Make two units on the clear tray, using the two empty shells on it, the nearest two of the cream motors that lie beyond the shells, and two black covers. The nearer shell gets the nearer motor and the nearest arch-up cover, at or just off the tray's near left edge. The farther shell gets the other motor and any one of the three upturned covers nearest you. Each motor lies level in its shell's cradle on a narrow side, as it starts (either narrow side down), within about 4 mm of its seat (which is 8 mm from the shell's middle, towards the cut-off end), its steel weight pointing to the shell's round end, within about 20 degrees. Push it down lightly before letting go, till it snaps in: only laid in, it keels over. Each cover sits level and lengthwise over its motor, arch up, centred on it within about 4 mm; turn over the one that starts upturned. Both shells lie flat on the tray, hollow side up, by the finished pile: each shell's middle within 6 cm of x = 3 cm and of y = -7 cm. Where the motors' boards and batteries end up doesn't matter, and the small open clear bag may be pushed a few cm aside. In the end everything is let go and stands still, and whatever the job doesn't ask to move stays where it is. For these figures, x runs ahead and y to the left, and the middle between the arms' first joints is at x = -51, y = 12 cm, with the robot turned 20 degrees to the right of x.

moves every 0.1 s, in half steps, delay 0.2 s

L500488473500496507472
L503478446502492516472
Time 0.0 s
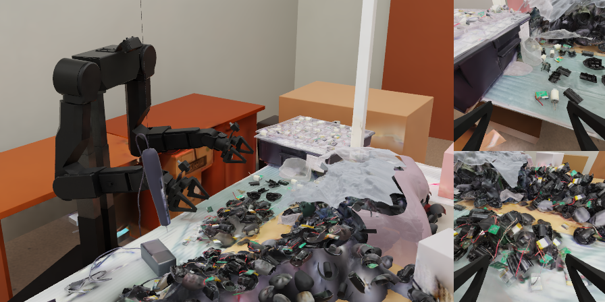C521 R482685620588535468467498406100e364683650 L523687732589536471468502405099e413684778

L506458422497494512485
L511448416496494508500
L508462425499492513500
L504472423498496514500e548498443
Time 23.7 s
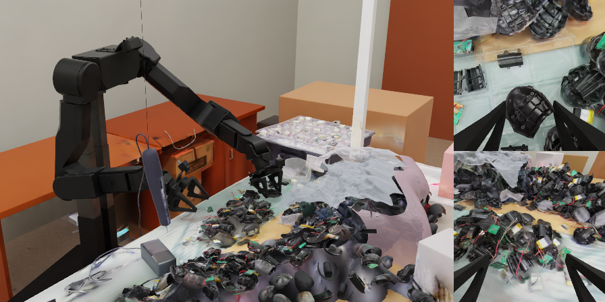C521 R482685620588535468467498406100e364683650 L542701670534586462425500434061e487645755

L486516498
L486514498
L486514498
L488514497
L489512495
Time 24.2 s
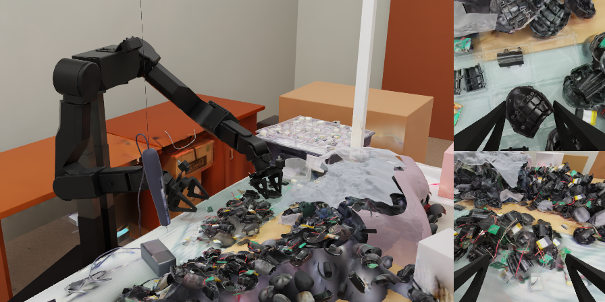C521 R482685620588535468467498406100e364683650 L541702670534586462425500434061e487646755

L495504496
hold
hold
hold
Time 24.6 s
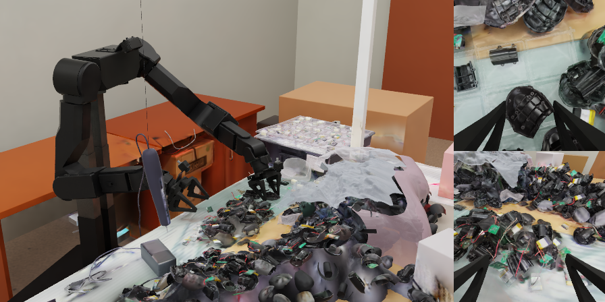C521 R482685620588535468467498406100e364683650 L540703669533586462425500434061e487646755

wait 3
L500502503500500500516
L501502502500500500516
L501500502500500500511
hold
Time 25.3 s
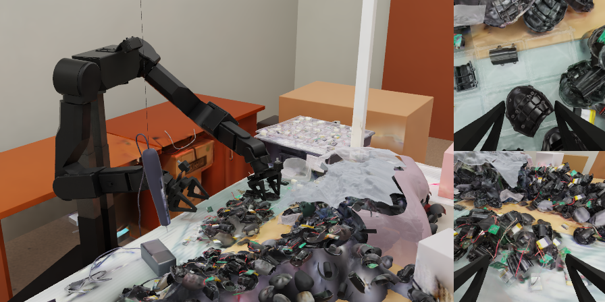C521 R482685620588535468467498406100e364683650 L540703669533586462424500435074e487646755

hold
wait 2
L506480495
L513462491
L527434500502500499500
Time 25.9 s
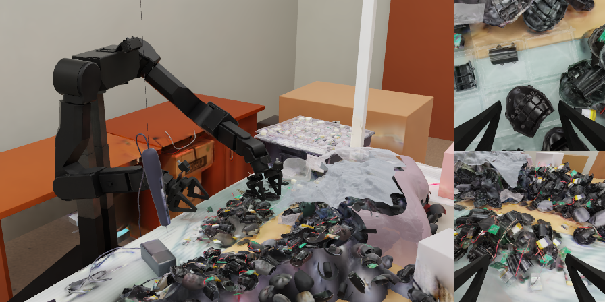C521 R482685620588535468467498406100e364683650 L539704670532587463424500435075e487646755

L543402508503500498500
L557396535506498498500
L562414566510496500500
L559450578512494499500
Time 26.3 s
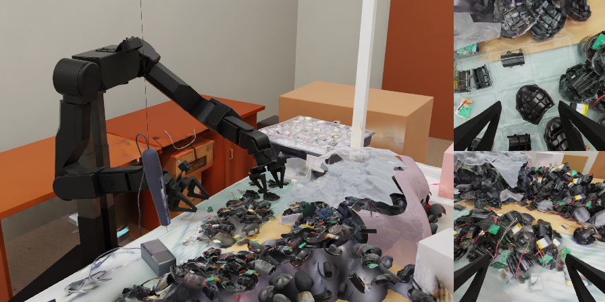C521 R482685620588535468467498406100e364683650 L544692672530590468424502435075e490641756

L551470571510496500500
L538480556510498503500
L546484561510494500500
L550488570512494499500
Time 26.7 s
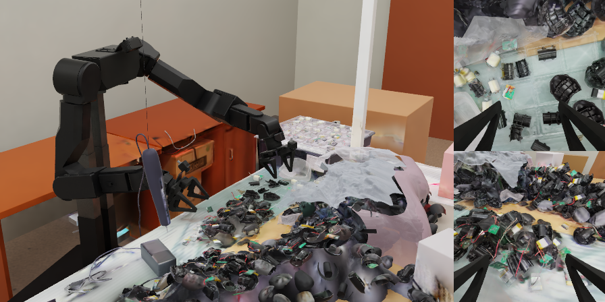C521 R482685620588535468467498406100e364683650 L552686685529593476425506435075e494634762

L548492574512494503500
L547500572512494503460
L549506568513494501460
L544510564511494502463
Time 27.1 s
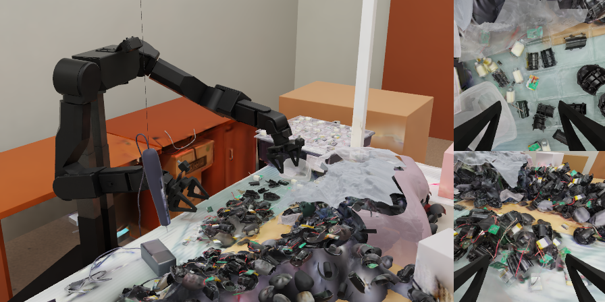C521 R482685620588535468467498406100e364683650 L560686697528595484425510434061e496630765

L532504548508494501484
L520510528
L511520509
L505526504
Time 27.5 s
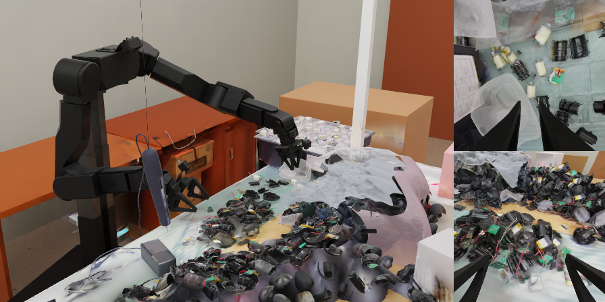C521 R482685620588535468467498406100e364683650 L565690705527596489427513433024e497627764

L500524500
L496518491
L494518492
L495520494
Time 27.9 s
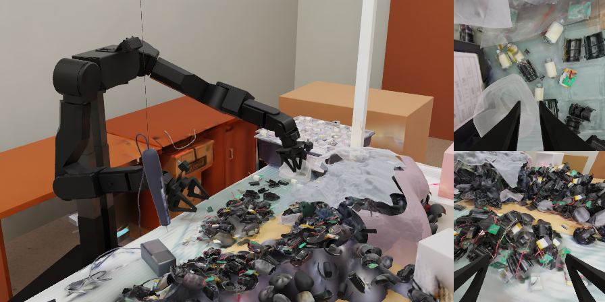C521 R482685620588535468467498406100e364683650 L566693707528595490428514432024e497627764

L495520494
L495520494e495514489
L494518492
L492516489
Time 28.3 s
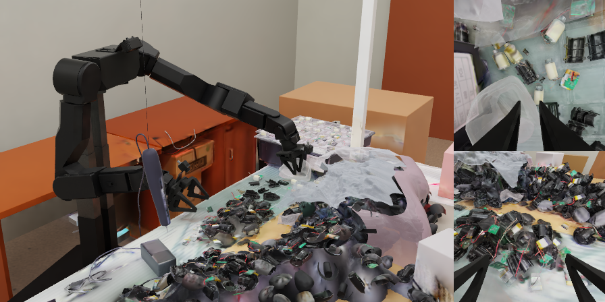C521 R482685620588535468467498406100e364683650 L567696707529595491427516433024e497628762

L496508491
L496502491
L496500491
L496500488
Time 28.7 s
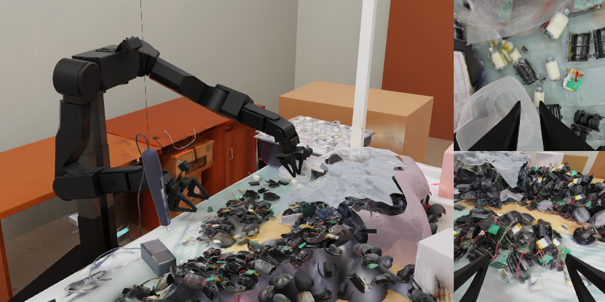C521 R482685620588535468467498406100e364683650 L566698707528596491428515433024e496629761

L496500488
L495500489
L497500492
L499500496
hold
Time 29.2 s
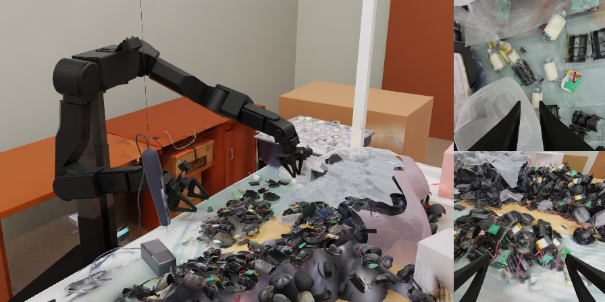C521 R482685620588535468467498406100e364683650 L566698706528596490427514433024e496629761

hold
hold
hold
hold
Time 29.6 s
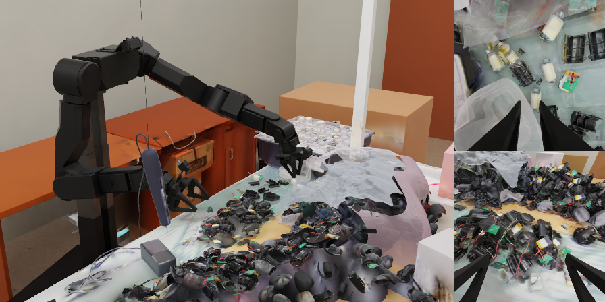C521 R482685620588535468467498406100e364683650 L566698706528596490427514433024e496630761

L495502496500506500500
L489504491499510498500
L491504494499506498500
L494510499
L502512506
L501510509
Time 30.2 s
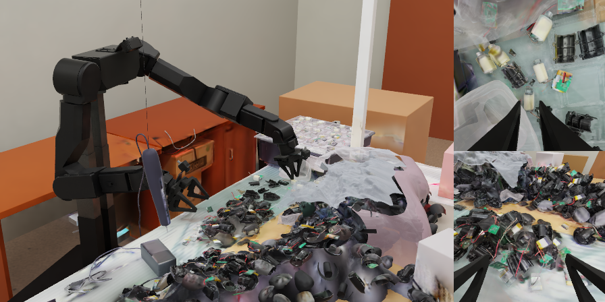C521 R482685620588535468467498406100e364683650 L564699704527595487425513436024e496630761

L500512510
L499514506
L499514506
L498514504
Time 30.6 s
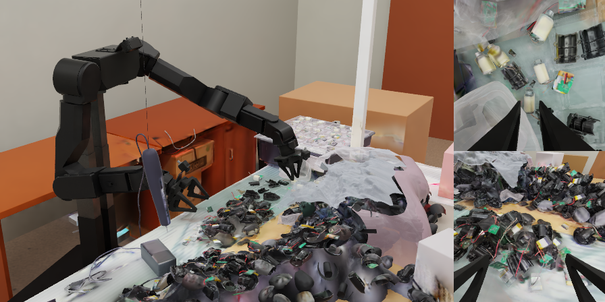C521 R482685620588535468467498406100e364683650 L565700704527595487425513435024e496631761

L498510501
L500506503
L500504503
L500504503
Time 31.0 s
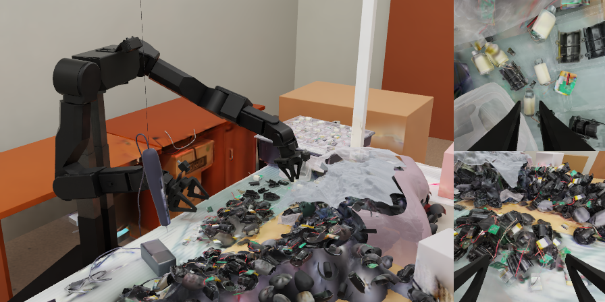C521 R482685620588535468467498406100e364683650 L564701704527595487425512435024e495631760

L500504503
hold
hold
hold
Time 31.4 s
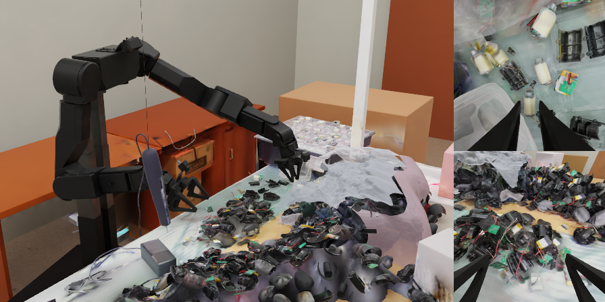C521 R482685620588535468467498406100e364683650 L564702705527595488425513436024e495631760

hold
L500504500
hold
hold
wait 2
